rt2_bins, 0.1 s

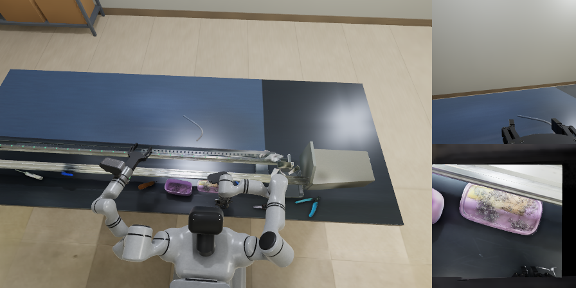R 243 -62 11, 0 0 -100, 26 -97 0, 10. L 427 337 269, 93 -23 -27, -24 -97 2, 66. Camera -95 -34 1325, 47 2 -88, 5 -100 0

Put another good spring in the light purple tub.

0 128 128 128 128 128 128 220 128 128 128 128 128 128 0
